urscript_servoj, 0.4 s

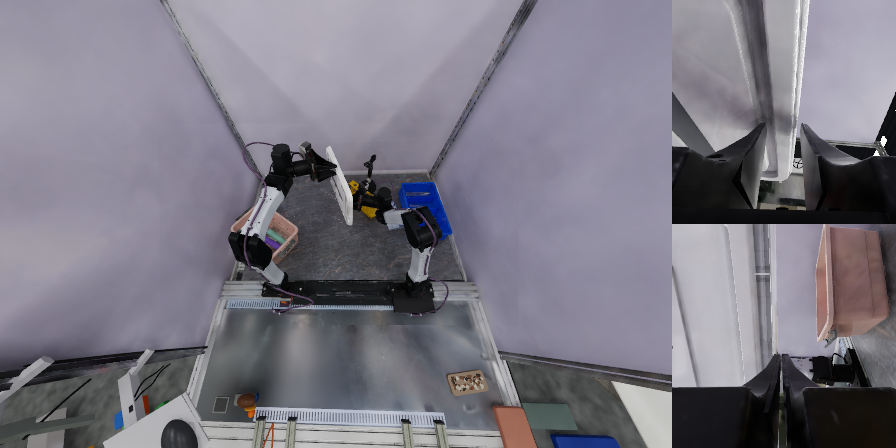R joints 21 114 59 60 -56 98, 364 11 228, 21 98 7, -4 8 -100, 3. L joints -14 94 96 -10 58 -83, 365 49 438, 31 -95 -7, 2 -7 100, 30. Camera -164 12 955, 49 4 -87, 1 -100 -4
servoj([0.3656, 1.9839, 1.0366, 1.0493, -0.9809, 1.7045]) # right
rq_move(247) # right
servoj([-0.2429, 1.6446, 1.6765, -0.1779, 1.0067, -1.4435]) # left
rq_move(166) # left

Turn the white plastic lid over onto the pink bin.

servoj([0.3673, 1.9804, 1.0281, 1.0570, -0.9733, 1.7012]) # right
rq_move(255) # right
servoj([-0.2542, 1.6589, 1.6909, -0.1722, 0.9963, -1.4444]) # left
rq_move(218) # left
